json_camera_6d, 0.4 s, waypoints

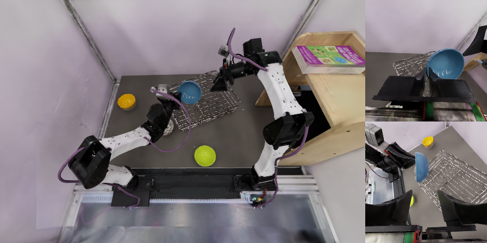R 141 -170 706, -88 11 47, 30 -63 71, 74. L -22 -139 750, 29 -88 37, 90 12 -43, 6. Camera 854, -4 -49 -87
{"right": {"position": [0.141, -0.170, 0.706], "rotation": [-0.370, -0.768, -0.522, 0.301, -0.631, 0.715], "gripper": 0.074}, "left": {"position": [-0.022, -0.139, 0.750], "rotation": [-0.334, -0.460, -0.823, 0.896, 0.117, -0.429], "gripper": 0.006}}

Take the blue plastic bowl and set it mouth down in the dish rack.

{"right": {"position": [0.129, -0.168, 0.694], "rotation": [-0.354, -0.769, -0.533, 0.228, -0.623, 0.748], "gripper": 0.074}, "left": {"position": [-0.024, -0.156, 0.725], "rotation": [-0.364, -0.371, -0.854, 0.867, 0.199, -0.456], "gripper": 0.000}}
